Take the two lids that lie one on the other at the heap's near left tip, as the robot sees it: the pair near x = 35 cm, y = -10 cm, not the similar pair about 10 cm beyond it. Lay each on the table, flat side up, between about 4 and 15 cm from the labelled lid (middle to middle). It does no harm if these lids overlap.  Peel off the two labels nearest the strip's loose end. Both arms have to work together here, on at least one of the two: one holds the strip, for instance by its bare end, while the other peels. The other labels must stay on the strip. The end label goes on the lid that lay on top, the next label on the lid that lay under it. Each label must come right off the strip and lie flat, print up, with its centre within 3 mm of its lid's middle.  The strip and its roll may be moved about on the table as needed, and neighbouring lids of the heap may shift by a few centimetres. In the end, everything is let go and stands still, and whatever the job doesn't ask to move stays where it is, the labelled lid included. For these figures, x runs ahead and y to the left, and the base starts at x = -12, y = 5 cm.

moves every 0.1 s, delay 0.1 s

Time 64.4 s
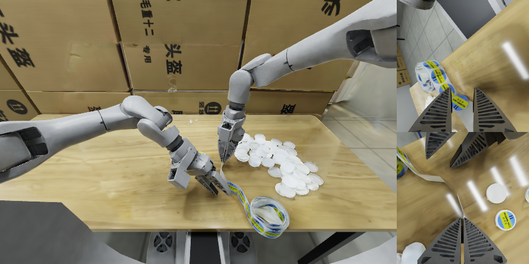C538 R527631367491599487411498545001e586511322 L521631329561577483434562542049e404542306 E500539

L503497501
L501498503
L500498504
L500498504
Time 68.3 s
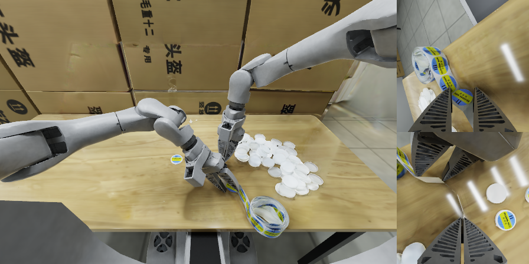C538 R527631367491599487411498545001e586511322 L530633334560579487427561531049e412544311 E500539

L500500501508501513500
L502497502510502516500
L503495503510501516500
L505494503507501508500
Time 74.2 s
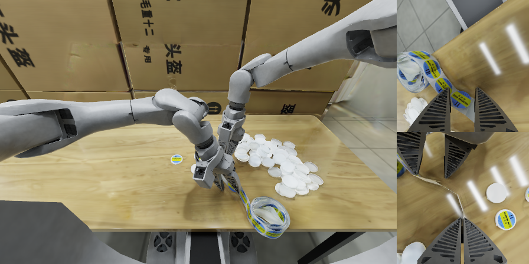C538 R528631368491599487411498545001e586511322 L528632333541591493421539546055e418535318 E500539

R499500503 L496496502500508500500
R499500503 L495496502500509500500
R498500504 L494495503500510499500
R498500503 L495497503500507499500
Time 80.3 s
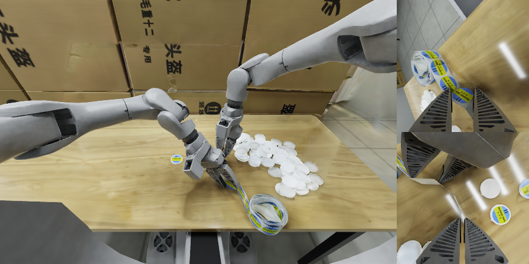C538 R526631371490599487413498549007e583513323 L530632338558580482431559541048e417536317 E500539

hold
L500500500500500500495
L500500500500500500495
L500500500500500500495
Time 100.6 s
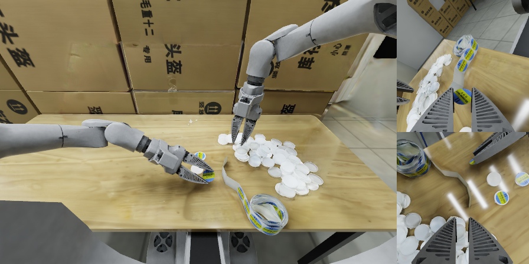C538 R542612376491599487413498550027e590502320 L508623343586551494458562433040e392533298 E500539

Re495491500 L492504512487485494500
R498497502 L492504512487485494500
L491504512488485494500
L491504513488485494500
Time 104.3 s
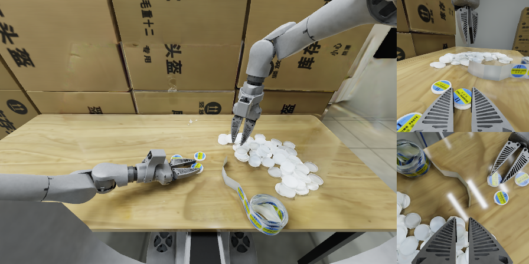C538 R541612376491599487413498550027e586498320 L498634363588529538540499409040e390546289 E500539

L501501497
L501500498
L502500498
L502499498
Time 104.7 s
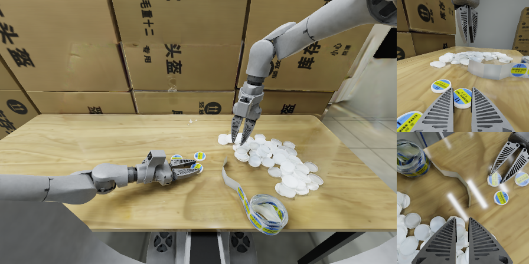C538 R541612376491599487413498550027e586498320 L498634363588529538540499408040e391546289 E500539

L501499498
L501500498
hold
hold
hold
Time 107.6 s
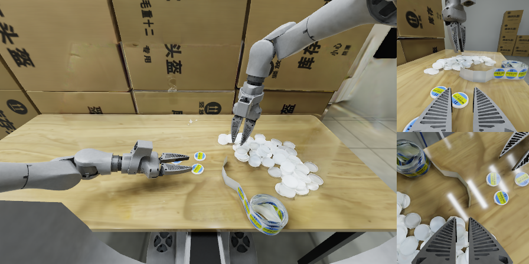C538 R541612376491599487413498550027e586498320 L490623357592529525527499404048e386538286 E500539

L500496504
L500496504
L500496503
L500497503
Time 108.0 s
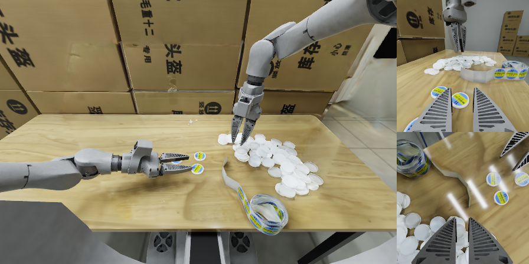C538 R541612376491599487413498550027e586498320 L490623358592529525527499404048e386538286 E500539

L500498502
L500498501
hold
hold
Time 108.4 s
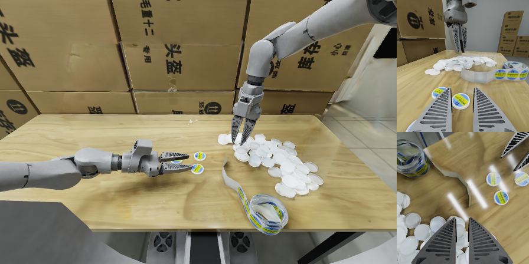C538 R541612376491599487413498550027e586498320 L490622358592529526527499404048e386538286 E500539

hold
hold
hold
hold
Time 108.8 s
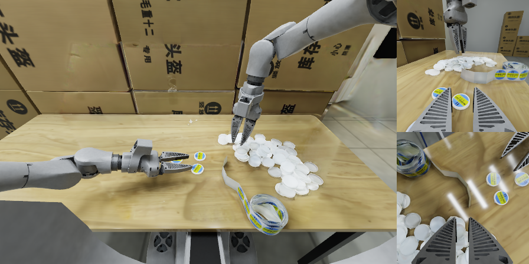C538 R541612376491599487413498550027e586498320 L490622358592529526527499404048e386538286 E500539

hold
hold
hold
hold
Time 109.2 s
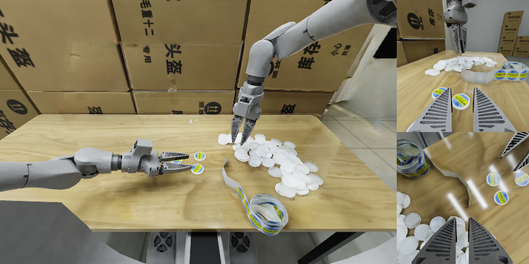C538 R541612376491599487413498550027e586498320 L490622358592529526527499404048e386538286 E500539

hold
hold
hold
hold
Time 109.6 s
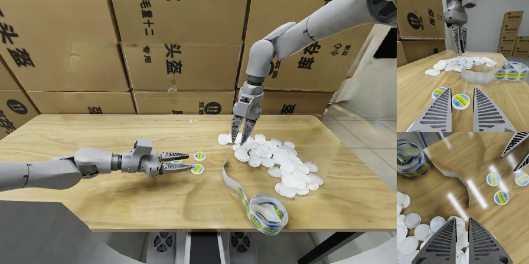C538 R541612376491599487413498550027e586498320 L490622358592529526527499404048e386538286 E500539

done
